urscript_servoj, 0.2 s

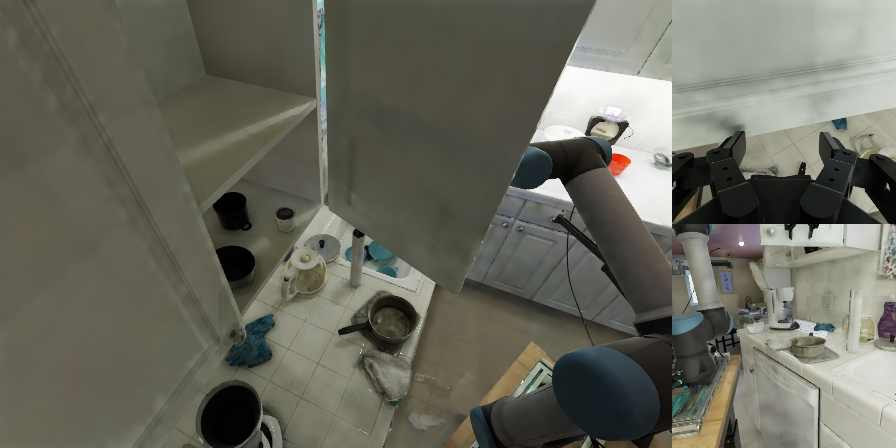R joints -208 -96 78 -49 -44 -121, 459 109 505, 9 76 -64, 99 -12 0, 66. Camera 156 572 1096, 54 -44 -72, -63 -77 0
servoj([-3.6272, -1.6689, 1.3570, -0.8536, -0.7739, -2.1123])
rq_move(58)

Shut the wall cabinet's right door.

servoj([-3.4906, -1.8521, 1.6016, -1.3005, -0.6859, -1.5946])
